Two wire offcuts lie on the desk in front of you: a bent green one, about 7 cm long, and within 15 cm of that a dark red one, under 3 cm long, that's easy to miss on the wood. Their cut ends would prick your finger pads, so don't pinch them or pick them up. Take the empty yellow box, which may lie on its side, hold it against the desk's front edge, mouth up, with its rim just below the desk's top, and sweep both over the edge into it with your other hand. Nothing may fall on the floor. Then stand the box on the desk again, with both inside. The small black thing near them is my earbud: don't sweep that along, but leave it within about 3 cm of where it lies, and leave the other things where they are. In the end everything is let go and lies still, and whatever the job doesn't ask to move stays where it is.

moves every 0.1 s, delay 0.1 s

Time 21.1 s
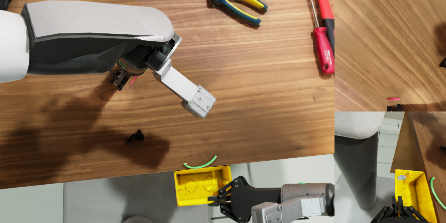C579 R534719245416554498489487599002e616645182 L493715309485598510446500416010e434609285

L500503500
L500503500
L500503499
L500503499
L500503499
L500503499
L500503499
L500503499
L500503499
L500503499
L500503499
L500503499
L500501499
L500499499
L505499496
L510500493
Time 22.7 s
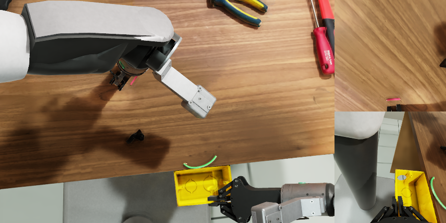C579 R534719245416554498489487599002e616645182 L493715309485598510446500416010e434609285

L516500490
L518501488
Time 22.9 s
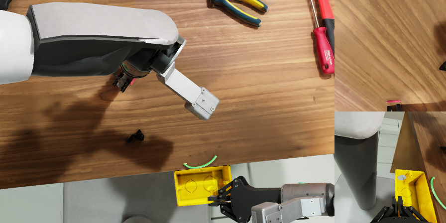C579 R534719245416554498489487599002e616645182 L495715308485598510446500416010e436609285

L521500487
L524500486
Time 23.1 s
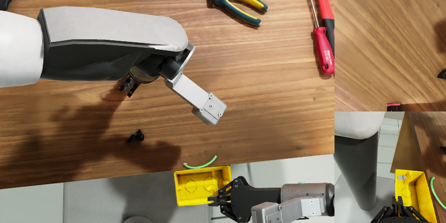C579 R534719245416554498489487599002e616645182 L498715305485598510446500416010e438610286

L528500484500502499500
L530501482500503499500
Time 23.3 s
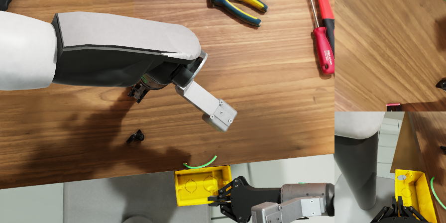C579 R534719245416554498489487599002e616645182 L502715302485598510446500416010e442610286

L527501483499510499500
L523500485499516499500
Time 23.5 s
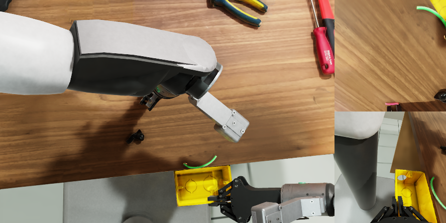C579 R534719245416554498489487599002e616645182 L508715299486598510442500418010e446611286

L518500486500517500500
L516500485500518501500e511502500
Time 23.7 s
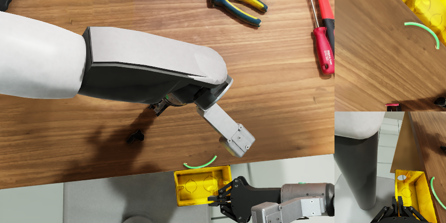C579 R534719245416554498489487599002e616645182 L513715296488599512433501426010e449611286

L515500483500518501500e509504500
L517501480499517499500
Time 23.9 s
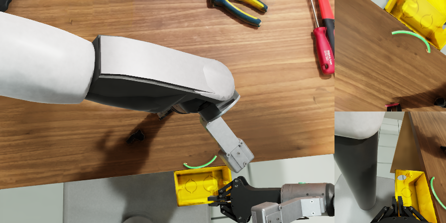C579 R534719245416554498489487599002e616645182 L515715294489598514424501435010e451610286

L515501479499518500500
L513500480499518500500
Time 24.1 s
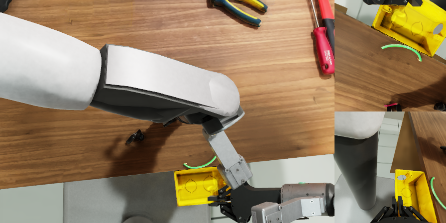C579 R534719245416554498489487599002e616645182 L518715291490598515418501443010e453611286

L511500480499518500500
L509500480499518500500
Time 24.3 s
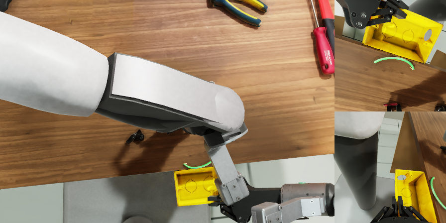C579 R534719245416554498489487599002e616645182 L521715286493599515410500457010e455609285

L510500474497512499500e501509501
L511500469494505498500e499515503
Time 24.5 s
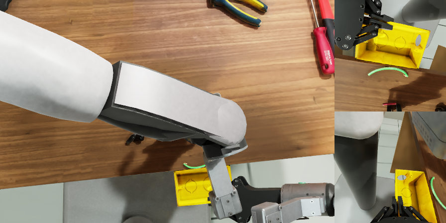C579 R534719245416554498489487599002e616645182 L523715282495599516405500468010e456609285

L512501464492502497500
L511501466493501497500
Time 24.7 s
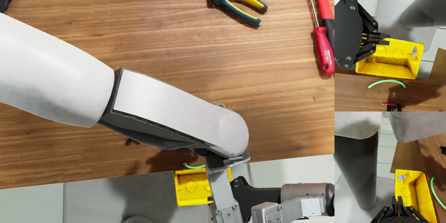C579 R534719245416554498489487599002e616645182 L525715277496599512405500470010e456612286

L512501466494500498500
L512500468494500498500
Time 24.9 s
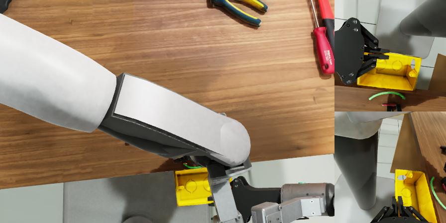C579 R534719245416554498489487599002e616645182 L526715271498600508404500470010e457614286

L511500468491501497500
L511500469490501496500e496520502
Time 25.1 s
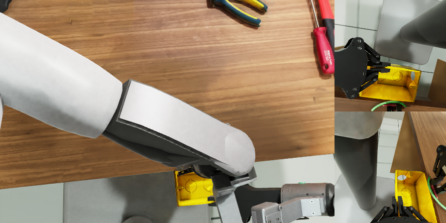C579 R534719245416554498489487599002e616645182 L529715263499600502405500470010e458616286

L507493482494500497500e495511501
L503486491497500499500
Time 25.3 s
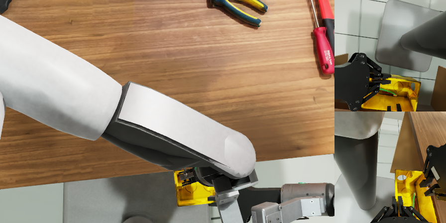C579 R534719245416554498489487599002e616645182 L530715258501600496404500471010e458619286

L497472512493500497500
L492461526487500495500
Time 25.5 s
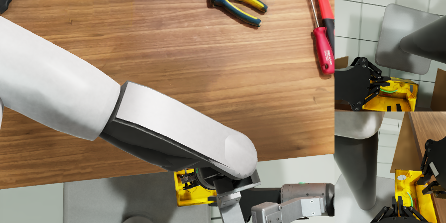C579 R534719245416554498489487599002e616645182 L530711256502600492404500472010e455619286

L495474526492497497500
L501491511
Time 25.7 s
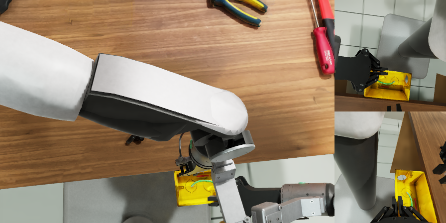C579 R534719245416554498489487599002e616645182 L529705260504599485404499472010e449617287

hold
hold
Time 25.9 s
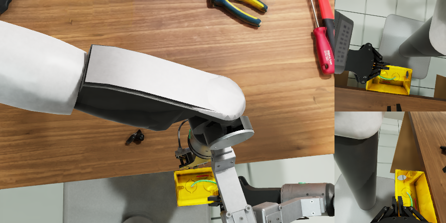C579 R534719245416554498489487599002e616644182 L529703263505598483405500470010e446616287

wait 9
R500493500 L487495505497497498500
R501487497 L474490511493493497500
R500486496 L473491514493492497500
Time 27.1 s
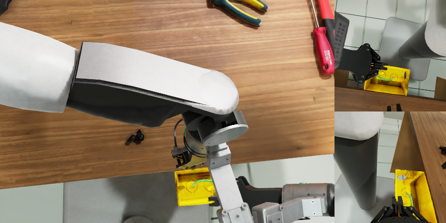C579 R535718245416555498490487599002e615644181 L526702264507598480405500468010e442617287

R499481495 L473491513493492497500e462487492
R499476494 L470489512492491496500e460484488
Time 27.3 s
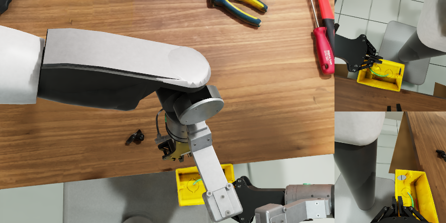C579 R535714246416554500490486599002e615642179 L521700266510596474407500463010e434616286

R499479494 L472491517496492497500
R499481498 L472492514495492497500
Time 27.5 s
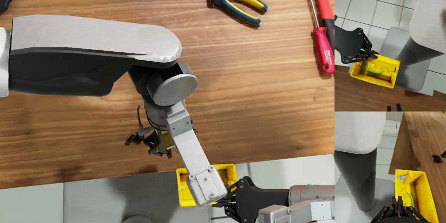C579 R535709245416554500490486599002e614640177 L515697269515594470409500457010e426613284

R499480502 L469491513493491496500
R499483502 L472493513494492497500e469491484
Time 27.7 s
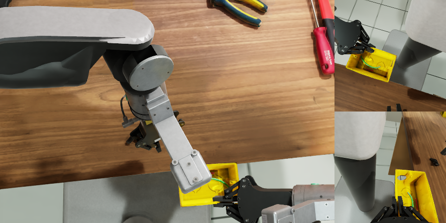C579 R535705246416554500491486599002e614639176 L510695271519592467412501453010e419613281

R498491513 L472494512493492496500e472490483
R496497524 L469493516494491496500
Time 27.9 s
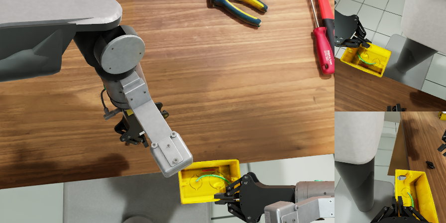C579 R535702247416554500491486599002e614639176 L505694273522590463414500449010e414613279

R497500524 L472495516495491497500
R497502524 L473495513494491496500
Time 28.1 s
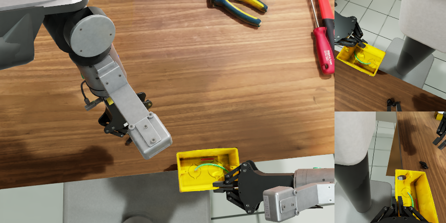C579 R534701253416554500491486599002e618640183 L498692276528587460417500444010e406612274

R496503527e518494544 L470495513494491495500
R497504523e515491542 L472497513495491495500e480495482
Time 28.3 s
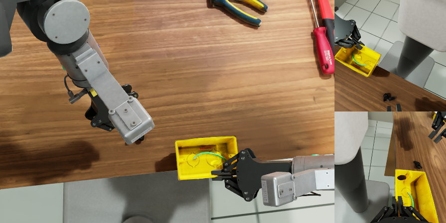C579 R533701258416554500491486599002e620640188 L495691278531585458420500440010e403612272

R499507514 L478498510495493496500e487492486
R499507508 L480498511497494498500
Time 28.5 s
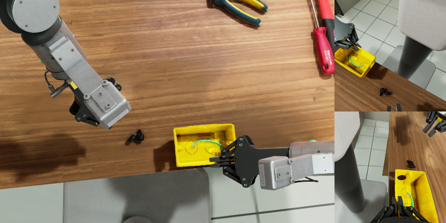C579 R533701264416554500491486599002e624638198 L488690281539581456424501435010e397612267

R499506505 L482498509497495498500
R500505504 L486498507497496498500
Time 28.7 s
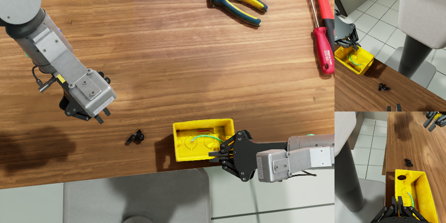C579 R532702266416554500491486599002e625637202 L485689283541579455426500432010e395612265

R500505503 L489500505498496498500
R500504501 L491500504498497498500e498490495
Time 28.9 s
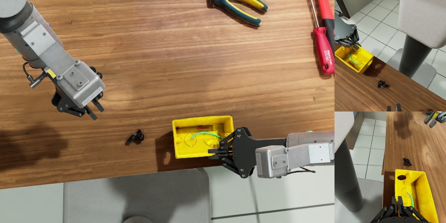C579 R532703267416554500491486599002e626636204 L483689284543578455428500431010e394612264

R500503500 L492500503498497499500e501487497
R500503499 L493501504
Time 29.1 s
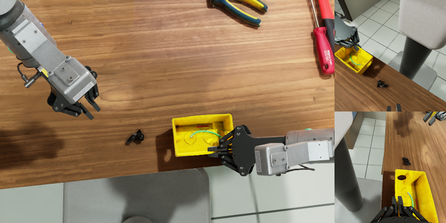C579 R532704269416554500491486599002e626635207 L481689284546576454429500429010e393611263

R500505499 L497500502
R500507500
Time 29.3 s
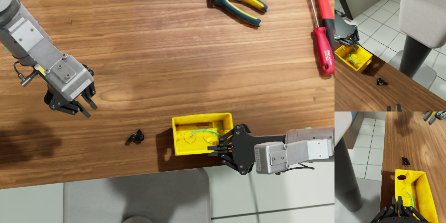C579 R532704269416554500491486599002e626634208 L480689285546576455430500429010e394609263

R500508500 Le504489501
R501506498 Le505487501
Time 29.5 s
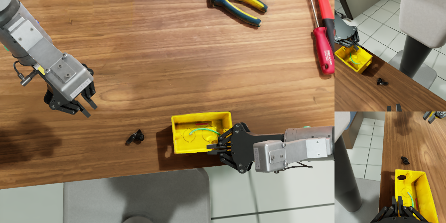C579 R532705270416554500491486599002e627633210 L480689285546576455430500429010e394609263

R501503497 L498501501
R500502497
